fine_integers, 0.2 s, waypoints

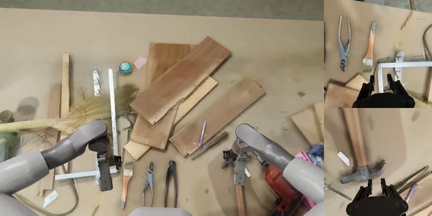R 413 -265 66, 1 1 -100, -1 100 0, 21. L 320 226 144, -14 -3 -99, -22 98 0, 31. Camera 67 12 1170, 46 3 -89, 7 -100 0
41334,-26545,6555,-85,31281,79,2121,31961,22568,14380,3289,-29796,282,3116

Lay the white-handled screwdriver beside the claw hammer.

43662,-24603,6603,457,31106,73,2058,32042,22583,14390,3258,-29794,266,3162
